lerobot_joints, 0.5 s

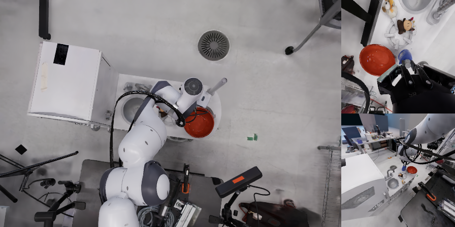R joints 17 85 -31 -67 51 140 31, 682 -75 129, 0 0 -100, 86 50 0, 25. Camera 470 -28 1474, 9 2 -100, 18 -98 0
{"j1.pos": 16.9, "j2.pos": 84.9, "j3.pos": -30.9, "j4.pos": -67.4, "j5.pos": 50.7, "j6.pos": 139.9, "j7.pos": 31.0, "grip.pos": 29}

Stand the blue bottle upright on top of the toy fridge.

{"j1.pos": 24.8, "j2.pos": 60.8, "j3.pos": -36.8, "j4.pos": -89.3, "j5.pos": 46.1, "j6.pos": 133.7, "j7.pos": 29.1, "grip.pos": 0}
